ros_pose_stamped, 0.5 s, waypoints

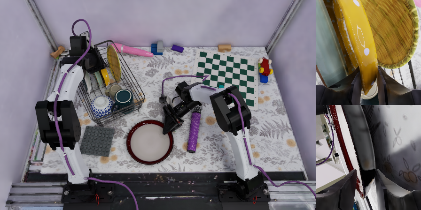R 258 -3 23, -46 78 -44, 25 -36 -90, 29. L 512 276 167, 72 -18 -67, 13 -91 38, 18. Camera -161 46 979, 50 -1 -87, -1 -100 1
right_pose: {position: {x: 0.2575, y: -0.0025, z: 0.0234}, orientation: {x: -0.814, y: -0.236, z: 0.131, w: 0.515}}
right_gripper: {position: 0.0286}
left_pose: {position: {x: 0.5120, y: 0.2759, z: 0.1670}, orientation: {x: 0.904, y: 0.138, z: 0.373, w: 0.156}}
left_gripper: {position: 0.0182}

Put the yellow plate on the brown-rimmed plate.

right_pose: {position: {x: 0.2843, y: -0.0450, z: 0.0503}, orientation: {x: -0.819, y: -0.240, z: 0.126, w: 0.505}}
right_gripper: {position: 0.0279}
left_pose: {position: {x: 0.5077, y: 0.2795, z: 0.1783}, orientation: {x: 0.893, y: 0.147, z: 0.385, w: 0.178}}
left_gripper: {position: 0.0000}
